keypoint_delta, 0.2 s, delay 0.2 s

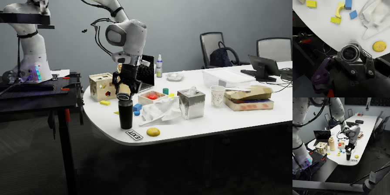R -108 391 1065, -22 97 9, 90 24 -36, 70. Camera 559, 0 35 94, 100 0 0

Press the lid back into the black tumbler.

R502515501524510492504496498
